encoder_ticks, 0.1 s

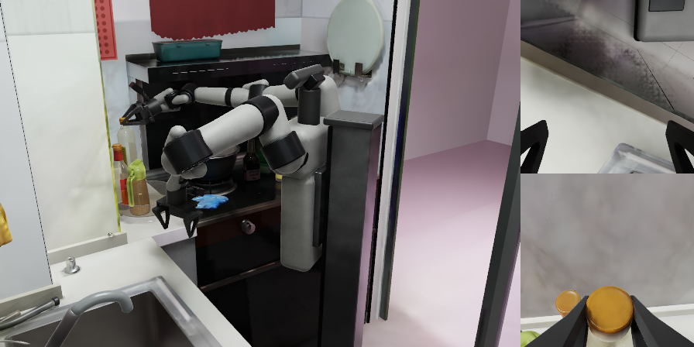R joints -73 14 -41 -39 48 15 -50, 745 -47 323, 50 79 -35, 84 -54 -1, 30. L joints -61 73 -76 -142 -3 56 -57, 356 173 96, 4 -1 -100, -100 3 -4, 89. Torso joints 569. Base. Camera -453 1158 725, 45 -82 -34, -88 -48 0
1216,2212,1582,1610,2595,2216,1476,30,1356,2882,1180,437,2017,2684,1402,89,569,0,0,2048

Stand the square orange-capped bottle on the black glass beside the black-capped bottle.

1210,2211,1587,1611,2593,2216,1473,0,1356,2882,1180,437,2017,2684,1402,89,569,0,0,2048
